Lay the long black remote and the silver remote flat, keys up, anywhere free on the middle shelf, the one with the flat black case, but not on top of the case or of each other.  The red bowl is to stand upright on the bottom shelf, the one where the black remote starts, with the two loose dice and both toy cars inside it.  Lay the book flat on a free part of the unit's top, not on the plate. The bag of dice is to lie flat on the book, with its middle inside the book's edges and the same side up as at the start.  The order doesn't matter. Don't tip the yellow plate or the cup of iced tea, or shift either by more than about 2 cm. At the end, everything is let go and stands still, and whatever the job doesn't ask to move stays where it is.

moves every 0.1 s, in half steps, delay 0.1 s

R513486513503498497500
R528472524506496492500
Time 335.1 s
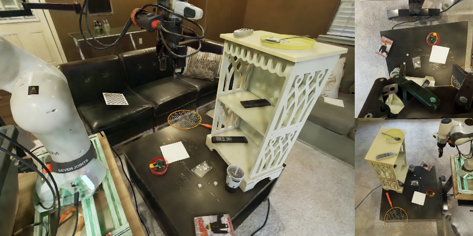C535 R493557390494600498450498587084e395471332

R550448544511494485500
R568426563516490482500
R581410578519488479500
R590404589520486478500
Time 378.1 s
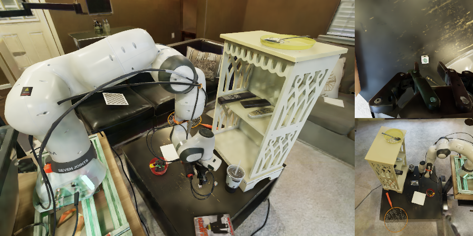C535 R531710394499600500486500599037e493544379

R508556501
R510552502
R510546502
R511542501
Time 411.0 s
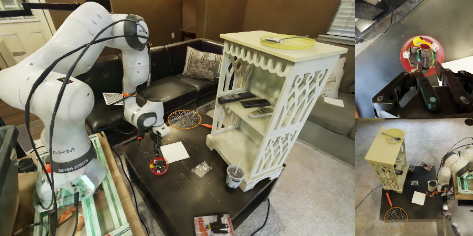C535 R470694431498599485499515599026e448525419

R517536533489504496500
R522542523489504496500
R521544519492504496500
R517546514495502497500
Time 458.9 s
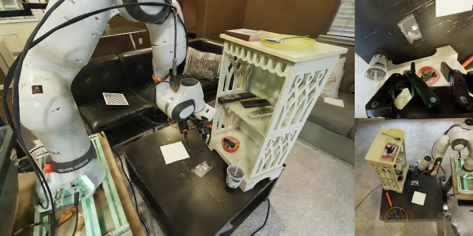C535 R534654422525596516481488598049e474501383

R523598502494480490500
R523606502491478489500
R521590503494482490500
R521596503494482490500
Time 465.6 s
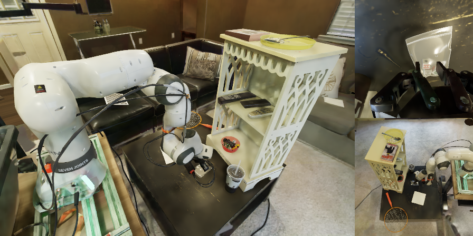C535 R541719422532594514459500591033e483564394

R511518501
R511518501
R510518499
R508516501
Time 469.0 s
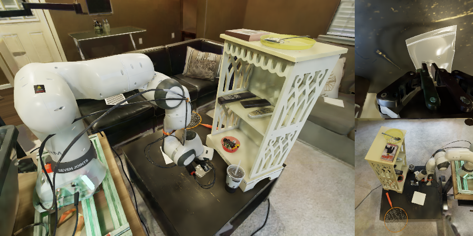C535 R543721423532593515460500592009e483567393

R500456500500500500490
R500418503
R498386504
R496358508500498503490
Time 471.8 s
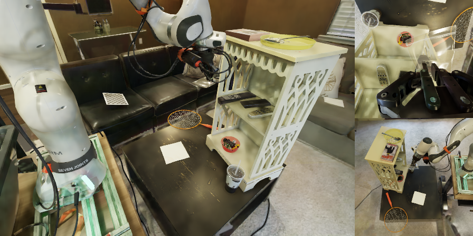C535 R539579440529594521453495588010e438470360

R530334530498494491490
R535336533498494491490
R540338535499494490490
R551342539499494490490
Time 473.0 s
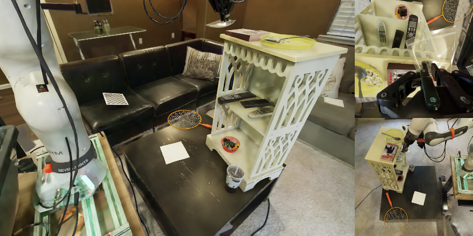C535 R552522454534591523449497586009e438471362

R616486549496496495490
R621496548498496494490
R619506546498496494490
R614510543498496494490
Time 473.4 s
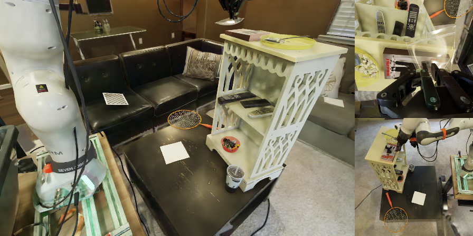C535 R563522460534591523449498586009e448476370

R592508532
R583510527
R573510522
R567508517
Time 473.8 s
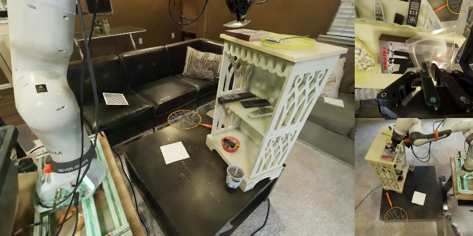C535 R572525465535591522449498586009e456482376

R563508516
R557508512
R552506509
R548506507
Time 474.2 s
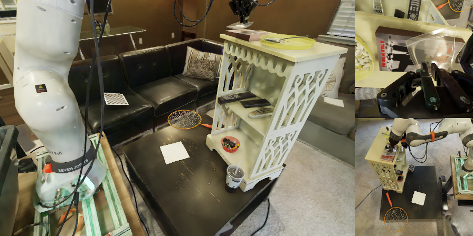C535 R576526467535591522449499586009e460486378

R545508507
R544512505
R541512505
R539508504
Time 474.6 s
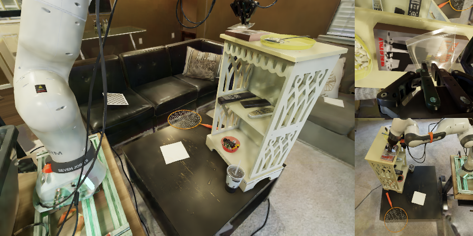C535 R578528467535591522449499586009e462487380

R535504502
R534500500
R533498501
R533498501
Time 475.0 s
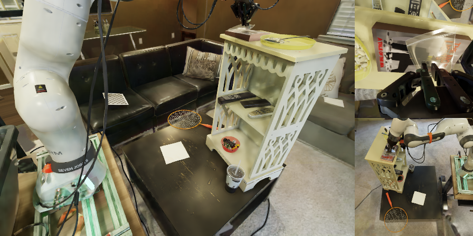C535 R579529468535591522449499586009e463488380

R531498500
R530498501
R521494503
R512490505
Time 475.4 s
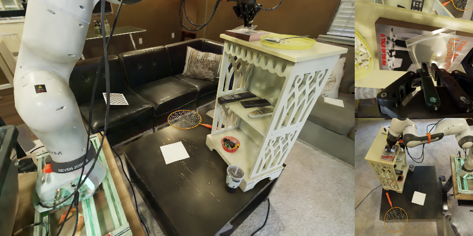C535 R582530467535591522448500585009e464490381

R504492505
R497494503
R494498499
R494500499
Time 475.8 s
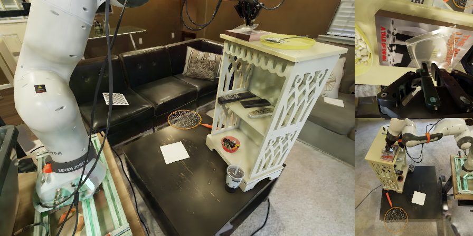C535 R584529468536590523447500585009e465491382

R495500497
R496500498
R496500498
R496500498
R496500498
R496500498
R496500498
R496500498
R496500498
R496500498
R496500498
R497500497
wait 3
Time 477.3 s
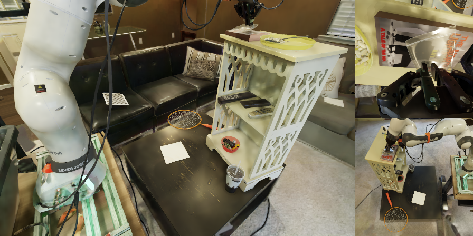C535 R583529468536591523447500585009e465491381

hold
hold
hold
R501500502500502500518
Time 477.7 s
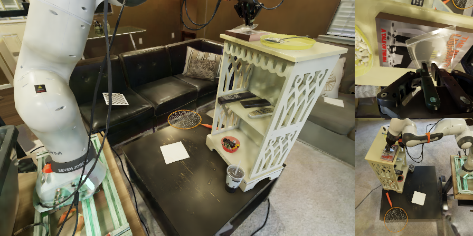C535 R583529468536591522447500585009e465491381

R501498502500502500518
R501498502500502500518
R501498502500502500509
R497482500
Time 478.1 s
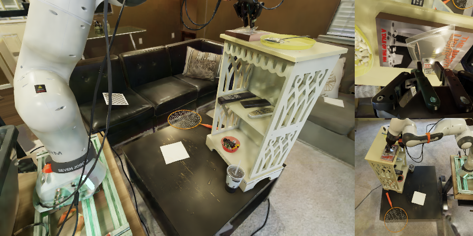C535 R583529468536591522447500585027e465491381

R493466498
R481442490
R470426483
R454420476
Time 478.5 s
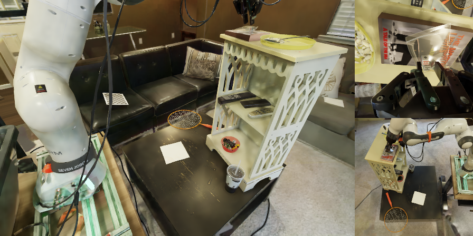C535 R581524467536591522447500585027e464490381

R443422472
R439438470
R436456470
R448478476
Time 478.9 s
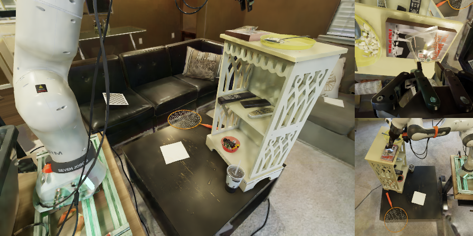C535 R574512464536590523447499585027e459484377

R462494480
R473502483
R483506489
R491506492
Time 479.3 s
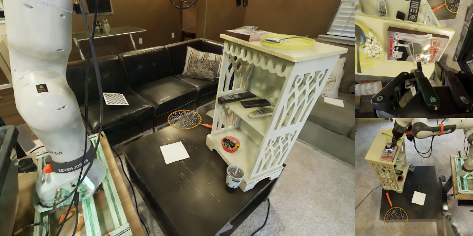C535 R568509462535591523448499585027e454480374

R495504497
hold
hold
hold
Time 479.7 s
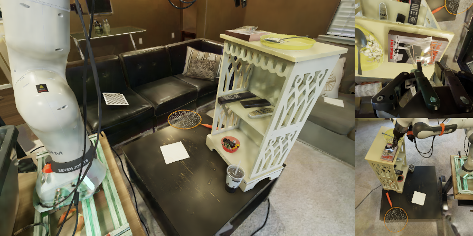C535 R567509461535591523448499585027e453479373

hold
hold
R506500501
R506498501
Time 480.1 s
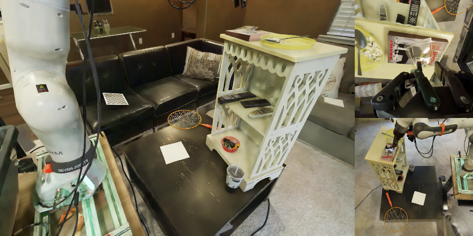C535 R567510461535591522448499585027e453479373

R506500501
hold
hold
hold
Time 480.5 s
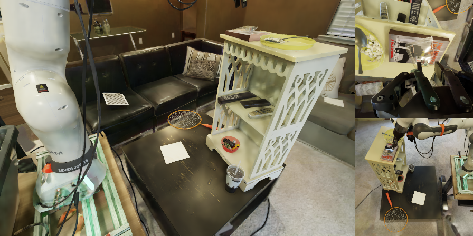C535 R567510461536591522448500585027e453479373

hold
hold
hold
hold
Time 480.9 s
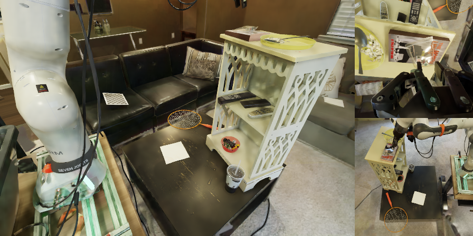C535 R568510461536591522448500585027e453479373

hold
hold
hold
hold
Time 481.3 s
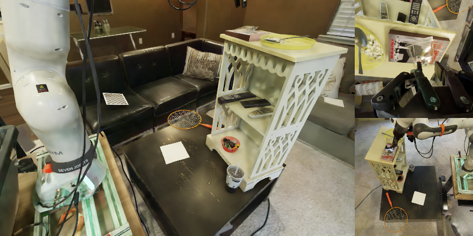C535 R568510461536591522448500585027e453479373

hold
hold
hold
hold
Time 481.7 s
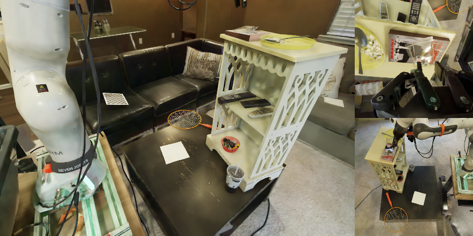C535 R568510461536591522448500585027e453479373

done
